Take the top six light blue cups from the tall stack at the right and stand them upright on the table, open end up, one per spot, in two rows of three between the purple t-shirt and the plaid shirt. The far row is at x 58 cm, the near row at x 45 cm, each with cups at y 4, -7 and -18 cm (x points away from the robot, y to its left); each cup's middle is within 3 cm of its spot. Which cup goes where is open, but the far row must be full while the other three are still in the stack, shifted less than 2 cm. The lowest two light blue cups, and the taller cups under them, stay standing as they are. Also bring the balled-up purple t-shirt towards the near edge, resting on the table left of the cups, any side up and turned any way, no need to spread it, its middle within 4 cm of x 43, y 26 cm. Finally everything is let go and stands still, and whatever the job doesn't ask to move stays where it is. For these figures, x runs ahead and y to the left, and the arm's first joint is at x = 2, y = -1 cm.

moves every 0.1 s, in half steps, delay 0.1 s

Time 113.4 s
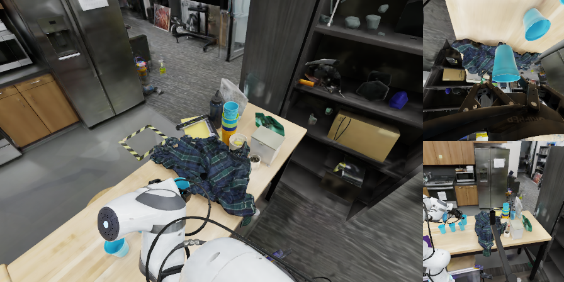C547 R474663345529570565409499541074e535570228

R492588439
R494576451
R492582462
R495588474
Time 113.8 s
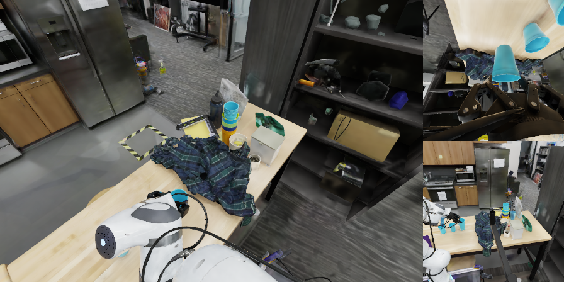C547 R472672339530571564410499543074e533570229

R495602476
R497588480
R498590484
R498582490
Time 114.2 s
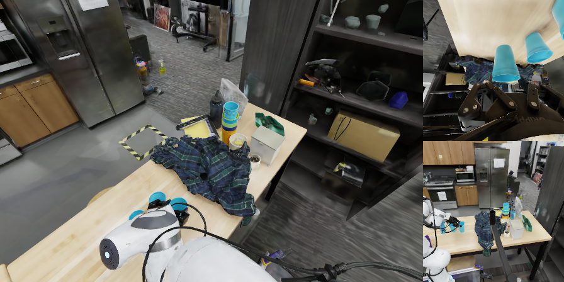C547 R472684336531570564410500543074e528570236

R501580491
R501574491
R501564491
R498544490
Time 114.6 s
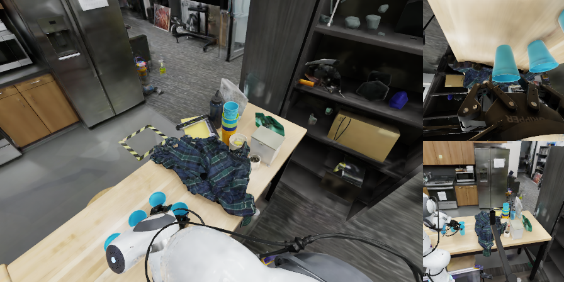C547 R472694336531570565410500543074e524571242

R497536493
R495530493
R496528495
R496528495
